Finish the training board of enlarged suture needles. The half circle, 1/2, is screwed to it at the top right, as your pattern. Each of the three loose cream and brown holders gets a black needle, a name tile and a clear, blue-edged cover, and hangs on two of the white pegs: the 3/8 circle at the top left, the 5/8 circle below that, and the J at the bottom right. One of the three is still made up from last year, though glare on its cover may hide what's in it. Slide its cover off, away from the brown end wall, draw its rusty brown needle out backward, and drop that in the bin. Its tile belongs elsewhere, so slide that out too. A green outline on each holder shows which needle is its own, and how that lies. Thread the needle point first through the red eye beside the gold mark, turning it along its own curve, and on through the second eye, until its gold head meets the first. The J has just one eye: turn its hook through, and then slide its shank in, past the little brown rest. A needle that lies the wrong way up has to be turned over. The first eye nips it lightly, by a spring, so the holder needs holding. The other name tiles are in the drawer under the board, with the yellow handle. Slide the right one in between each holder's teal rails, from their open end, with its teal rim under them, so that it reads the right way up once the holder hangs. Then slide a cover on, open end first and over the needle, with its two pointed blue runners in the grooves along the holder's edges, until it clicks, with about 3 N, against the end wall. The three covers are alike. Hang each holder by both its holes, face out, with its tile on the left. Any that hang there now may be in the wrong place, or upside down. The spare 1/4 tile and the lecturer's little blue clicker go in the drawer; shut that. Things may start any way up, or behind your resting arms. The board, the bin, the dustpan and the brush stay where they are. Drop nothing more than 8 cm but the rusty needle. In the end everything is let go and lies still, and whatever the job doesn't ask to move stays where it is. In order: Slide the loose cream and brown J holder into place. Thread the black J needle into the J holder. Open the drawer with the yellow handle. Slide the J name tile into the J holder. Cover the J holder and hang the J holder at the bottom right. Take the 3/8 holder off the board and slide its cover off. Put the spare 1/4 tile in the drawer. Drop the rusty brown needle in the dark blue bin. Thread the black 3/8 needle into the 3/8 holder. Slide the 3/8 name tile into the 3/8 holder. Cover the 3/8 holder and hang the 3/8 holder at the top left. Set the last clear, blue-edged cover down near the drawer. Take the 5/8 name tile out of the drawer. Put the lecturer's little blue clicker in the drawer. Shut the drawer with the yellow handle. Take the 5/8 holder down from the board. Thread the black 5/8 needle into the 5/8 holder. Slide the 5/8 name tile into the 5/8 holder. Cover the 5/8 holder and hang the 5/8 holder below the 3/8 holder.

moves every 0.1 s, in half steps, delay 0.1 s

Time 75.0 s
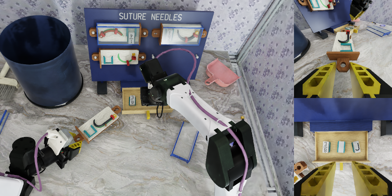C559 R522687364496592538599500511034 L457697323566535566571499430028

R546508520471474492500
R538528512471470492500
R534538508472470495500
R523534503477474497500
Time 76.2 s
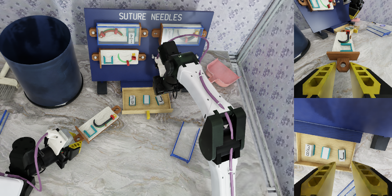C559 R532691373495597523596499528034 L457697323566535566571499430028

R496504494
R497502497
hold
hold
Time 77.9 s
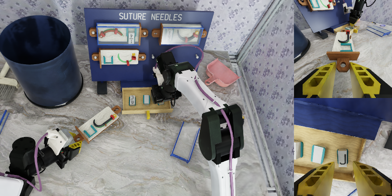C559 R532703370495598518595500530039 L457697323566535566571499430028

R497512507
R495510507
R497510507
R496510505
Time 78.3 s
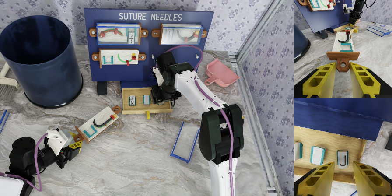C559 R532703371494598519595500530039 L457697323566535566571499430028

R496508505
R497506503
hold
hold
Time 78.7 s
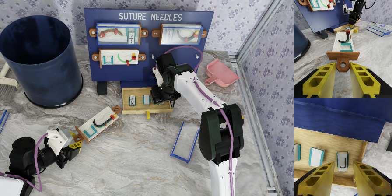C559 R532704371494598520595500530039 L457697323566535566571499430028

hold
hold
R501500498498500499469
R503500499498500499469
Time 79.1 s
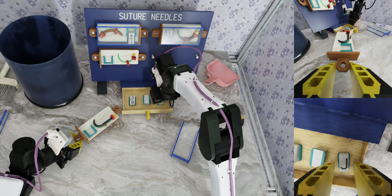C559 R531704371494598521595500530032 L457697323566535566571499430028

R503500499498500499485
R503500499498500499490
R503498499498500499490
R503500499498500499490
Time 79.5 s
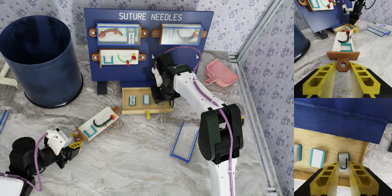C559 R531705371494598521595500530019 L457697323566535566571499430028

hold
hold
hold
hold
hold
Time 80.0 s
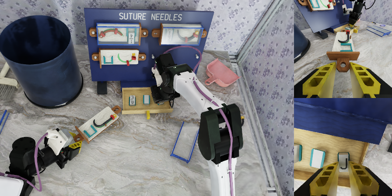C559 R531705372494598521595500530019 L457697323566535566571499430028

hold
R504482495 L511498494497504501490
R504466491496502498490 L524496489497508503490
R505438489 L552482481499516502490
R503410493 L576464476504524502490
R505410493 L591464471506530501490
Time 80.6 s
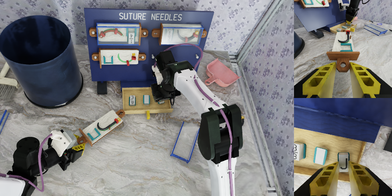C559 R531700372494598520595500530019 L462697320570537562567498426028

R505416489498500499490 L596474469504530500490
R506440485498500499490 L588498468502528501490
R506458485 L580512471499524502490
R505476487 L561524480499518502490
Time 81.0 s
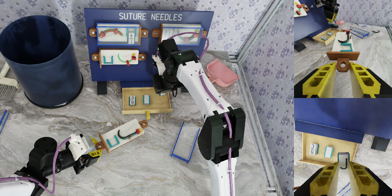C559 R531688372493598521595500530019 L480695313581537546549499413028

R505480493 L550514489503514499490
R505490493 L538500499508508497490
R505494493 L532488503509506495490
R492492483502498501490 L521482507511502494490
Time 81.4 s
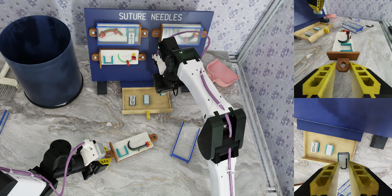C559 R531687372494598520595500530019 L486700310583540538543497410028

R479490472 L513480510509500493490
R455490446502494501490 L509482510509500495490
R432468430507492503490 L507482509507500494490
R409446413516492504490 L507482509507500494490
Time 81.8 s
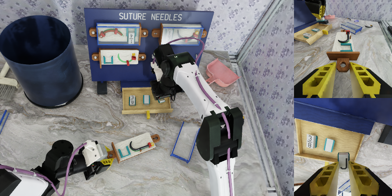C559 R529693365496599512594500533019 L487700310583539538543498410028

R399432405521494507490 L508484508506500496490
R395434399520496509490 L506486507506500496490
R397444395518498508490 L505490504
R407454402516502509490 L502494501
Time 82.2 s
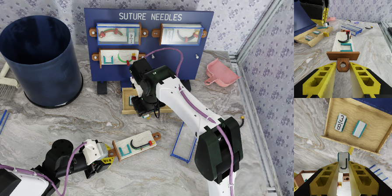C559 R509689344495599512590500543019 L487698311584537540542500409028

R414458407516506509490
R429462426516508509490
R441466445517510511490
R464484472515512511490
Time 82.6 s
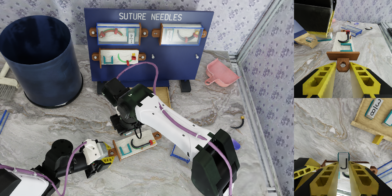C559 R497689329494599512589499546019 L487697311584536540542501409028

R482498490515514511490
R496500505513512510490
R499496508514510508490
R495480511516506509490
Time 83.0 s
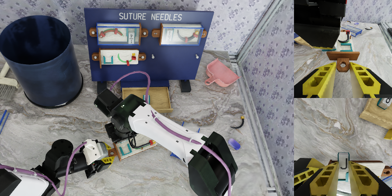C559 R494694325495599513590499543019 L487697311584537540543500410028

R496476509514504508490
R499474508514504508490 L503498499
R499474508512504507490 L503496497
R499474508512504507490 L503496497
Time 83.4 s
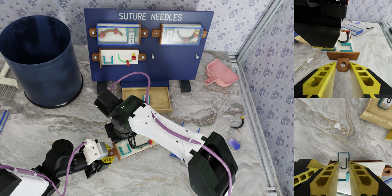C559 R494694325494599513591500542019 L487698311583537540544500410028

R499474508513504505490 L503496499
R499474508513504505490 L503496499
R498476506508502506490
R497484503505500504490
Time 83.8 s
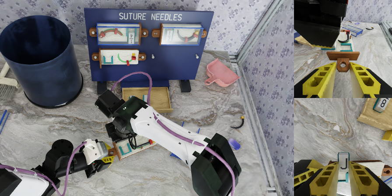C559 R494692326492598518591500541019 L487697311584536541543501410028

R497494501
hold
hold
hold
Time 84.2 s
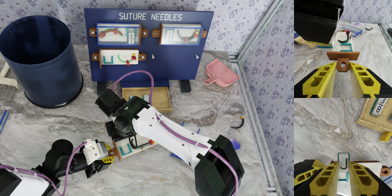C559 R494691327491598519591500541019 L488697311584536540543500410028

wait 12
R498506495502498501490
R496510490503498503490
R496514483505498504490
R496508483507498505490
R500498485508500506490
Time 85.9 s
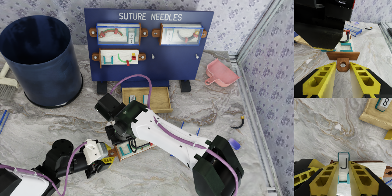C559 R494694324492598519591500542019 L487698311584537539542499409028

R504494486507502505490 L501494503
R506494492505502504490 L501492503
R503494497 L501492503
R502494501 L501492503
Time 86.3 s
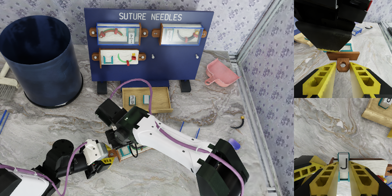C559 R494695322490597520590500543019 L487698311584538539542499409028

R504494502 L501492503
R502492501 L501492503
R502494501 L501492503
R502494501 L501492503
R502494501 L501494503
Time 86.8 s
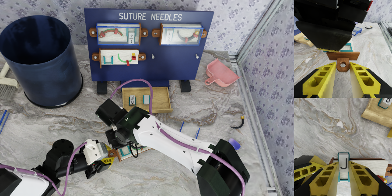C559 R494694322490597521590500543019 L487698311584538539542499409028

R502496501 L501494503
hold
hold
hold
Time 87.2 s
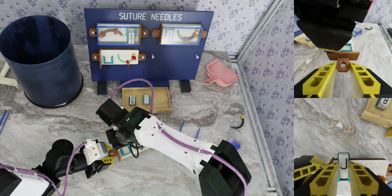C559 R494694322489597522591501542019 L488698311584537539542500409028

hold
R503502493
R507502488
R510502482
R512502477496500498490
R511502474494500498490
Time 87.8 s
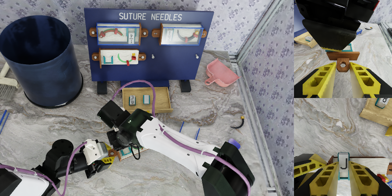C559 R495693321488597522591501542019 L488698311584537539542500409028

R512502472493500497490
R513502471493500497490
R513502469494500498490
R513502469
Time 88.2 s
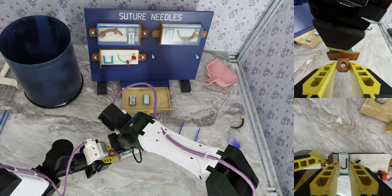C559 R496693318489597522591501542019 L488697311584536540542500409028

R511502470
R507502479
R505502487
R502502494
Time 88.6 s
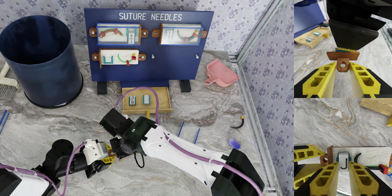C559 R498693315489597521591501542019 L488697311584536540542500409028

R500502500
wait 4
R498502499496500498514
R497502501496500498506
R498502499
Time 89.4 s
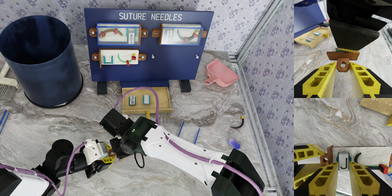C559 R498693315490597522591501541028 L488697311584536540542500409028

R496504498
R500508496
R502510496
R501506498
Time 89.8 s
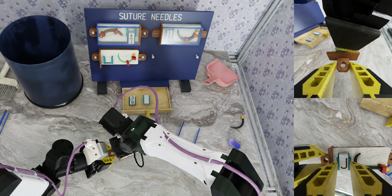C559 R498693315490597521591501541025 L488697311584536540543500409028

R503488497 L486502512500494500490
R509474495496500498500 L474502521500488500490
R508444497 L462502534500484500490
R507420499 L452502542500480500490
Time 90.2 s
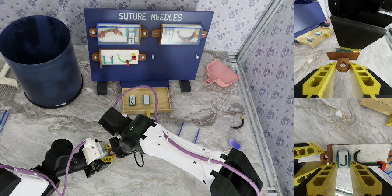C559 R498691315491598519591501542025 L486697312583536541545500410028

R528428505504506500512 L459502535500484500490
R554450510504516500512 L470502524500488500490
R606484521507534499532 L485502511500494500490
R639500535510552502526 L491502505
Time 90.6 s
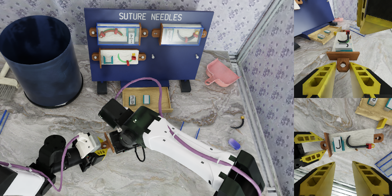C559 R502683317491598520593501537048 L480697318579537549552500415028

R664514544514566502534 L494502504
R664516554520572504521 L494500504
R650514557524568504514 L495502502
R639512557525564502500 L496502500
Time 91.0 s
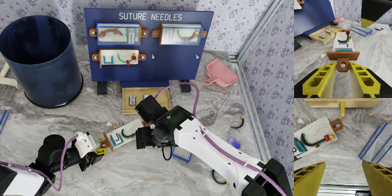C559 R526688320500598519600499507082 L480697318579537549553500415028

R619508553526556500500
R607508550524550499500
R589504542522540499500
R577500535521534496500
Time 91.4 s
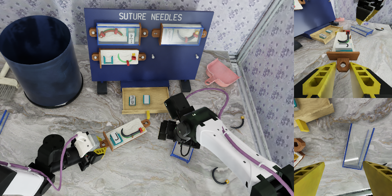C559 R545692325506597522597499478085 L480697318579536549553500415028

R556494526519524495500
R543492521519518495500
R530488517517512496500 L499504497
R522488514517510496500 L499504497
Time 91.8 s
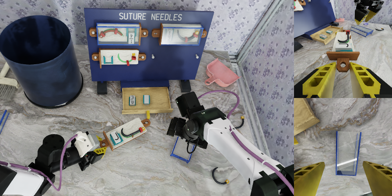C559 R552694328509597523594499467085 L480697319579536550553501415028

R518486514515508495500 L499504497
R517486511515506495500 L500504496
R517486511515506495500 L499504497
R517486511515506495500 L500504496
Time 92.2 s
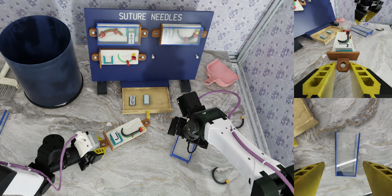C559 R553694328509597523594500466085 L480697319579536550553501415028

R513488510512504497500 L499504497
R510492507508504497500 L501504498
R505498504
hold
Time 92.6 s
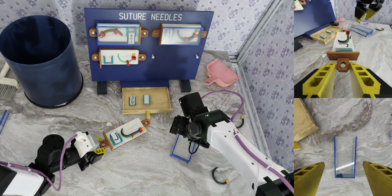C559 R555692330511595529593500464085 L479697319579536550553501415028

hold
hold
hold
R498522499502500501500
R498542499
